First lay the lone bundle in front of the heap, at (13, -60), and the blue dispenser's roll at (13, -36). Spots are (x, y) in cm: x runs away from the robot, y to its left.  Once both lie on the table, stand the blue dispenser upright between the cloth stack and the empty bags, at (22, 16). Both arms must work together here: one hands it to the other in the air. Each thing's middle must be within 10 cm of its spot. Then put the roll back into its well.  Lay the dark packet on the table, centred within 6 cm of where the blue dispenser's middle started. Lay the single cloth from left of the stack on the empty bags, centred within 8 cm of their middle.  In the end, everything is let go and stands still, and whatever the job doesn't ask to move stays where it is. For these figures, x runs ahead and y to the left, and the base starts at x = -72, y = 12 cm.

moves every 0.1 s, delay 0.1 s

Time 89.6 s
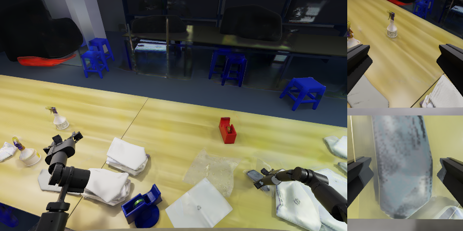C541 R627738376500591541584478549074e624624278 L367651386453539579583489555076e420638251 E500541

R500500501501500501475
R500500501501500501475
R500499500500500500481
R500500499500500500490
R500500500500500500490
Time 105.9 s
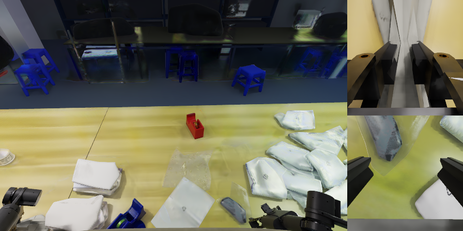C541 R594712316499592538592486536075e656608257 L303734311453588494488500599016e378632260 E500541

L495488496
L495488496
L496488495
L495488495
L495488495
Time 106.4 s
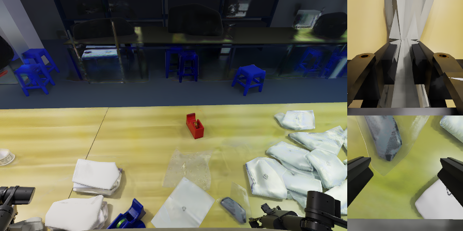C541 R594712316499592538592486536075e656608257 L301728309454588494488500599016e378633257 E500541

L497492497
L499497499
hold
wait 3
L500489507499503502490e502500502
L498461523495512507490e505500507
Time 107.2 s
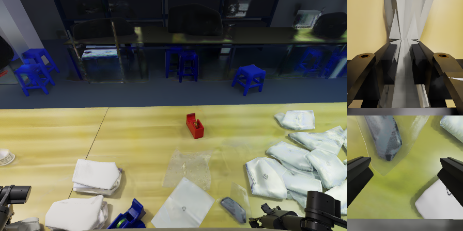C541 R594712316499592538592486536075e656608257 L299724308452588494489501599016e379633257 E500541

L498428538491519512490e508499513
L503405543490520515490e511498517
L508401534490517515490e512497517
L511415521492512512490e510497515
L509446509496506507490e507498509
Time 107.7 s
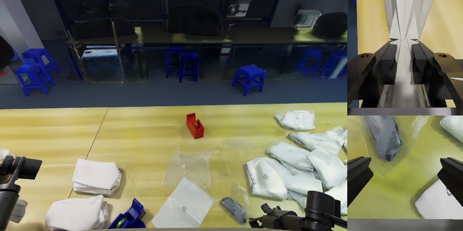C541 R594712316499592538592486536075e656608257 L302678327431573499520520596016e383633263 E500541

L503479503499502503490e503499503
L501496500
hold
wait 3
L507503508501502499490e502500501
L528510530502509496490e506500502
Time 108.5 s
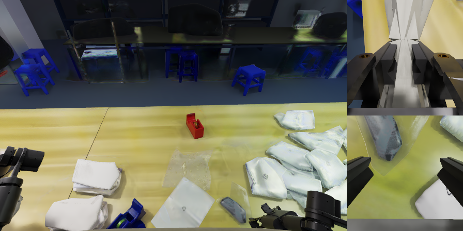C541 R593712316499592538592486536075e656608257 L304673328430571500522522595016e385633265 E500541

L560518556503519492490e511501504
L593523574504527489490e516502505
L625524581505532486490e520501507
L653520576505536483490e524501508
L594510540503521490490e515500505
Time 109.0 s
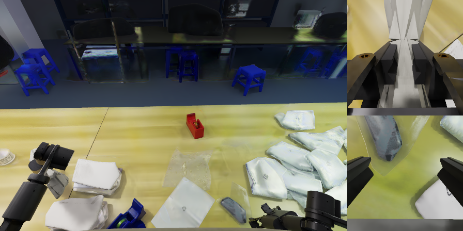C541 R594712316499592538592486536075e656608257 L359684366458583537570504571016e393633268 E500541

L606504530503522489490e516500504
L664500533504534484490e524499507
L608499517503521489490e516499504
L600493504503519490490e515499503
L644485495503528486490e521498505
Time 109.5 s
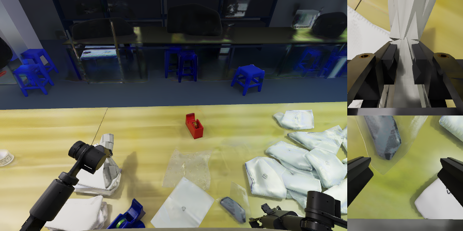C541 R594712316499592538592486536075e656608257 L414684378491585552591486539016e402633270 E500541

L644480484503528485490e522497505
L607481480502521489490e517498502
L561488485501512493490e510498501
L522495494500504497490e503500500
L503499498
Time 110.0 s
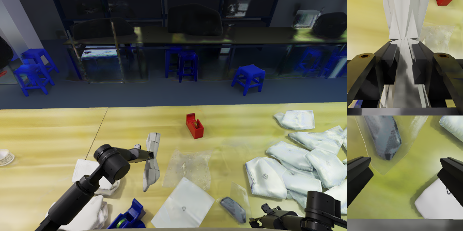C541 R594712316499592538592486536075e656608257 L468677371527581551594466504016e410633271 E500541

hold
hold
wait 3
L509511495501505503490e502502496
L531540479503517509490e509506485
L558570455505530514490e516510472
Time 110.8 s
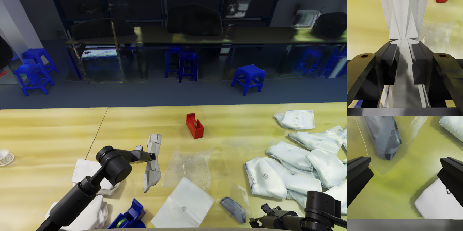C541 R594712316499592538592486536075e656608257 L474684368528582550596473491016e412634268 E500541

L576584431508540516490e520511464
L581579415509543514490e521509462
L571561416508538510490e519506468
L546536441505525506490e512503479
L518512476502510502490e505500492
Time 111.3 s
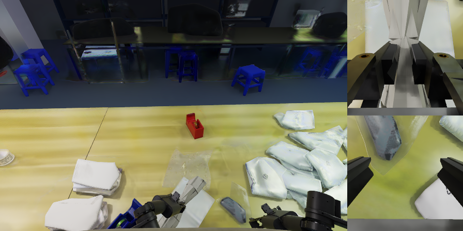C541 R594712316499592538592486536075e656608257 L508719331539583539573498432016e420638253 E500541

L503501496
hold
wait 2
L500506500
L500512500
L500513501
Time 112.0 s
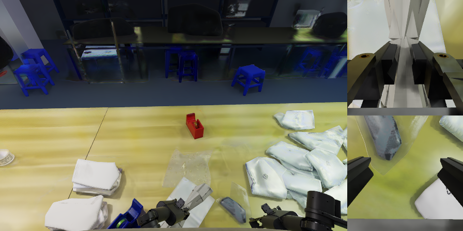C541 R594712316499592538592486536075e656608257 L511722328540583538569500428016e421638252 E500541

L500513501
L500511500
L500511500
L500512501
L500513501
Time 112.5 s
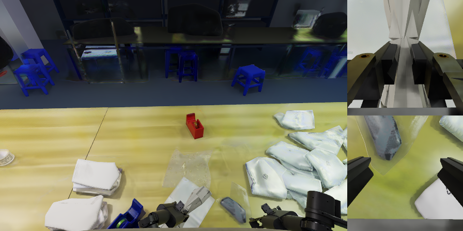C541 R594712316499592538592486536075e656608257 L511729329540583539570499428016e423637253 E500541

L500513500
L499511500500499499490e498498507
L500507500e497499507
L500505500
L500503500500500501515
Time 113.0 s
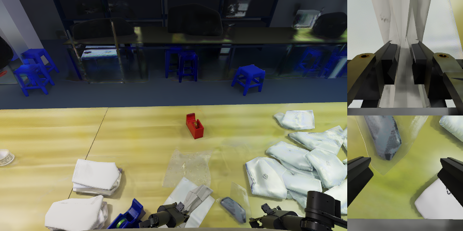C541 R594712316499592538592486536075e656608257 L512733329541582540570499429016e423636256 E500541

L499502500500500501515
L500502500500500500529
L500503500500500500519
L500504500500500500528
L500504500500500500519
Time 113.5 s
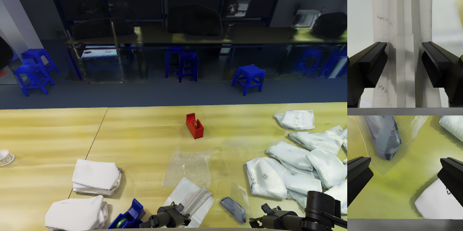C541 R594712316499592538592486536075e656608257 L511736329540583539570500429050e424636256 E500541

L500505499500500500528
L500506499500500500518
L497498498500500500512
L495490496e486505496
L494489495
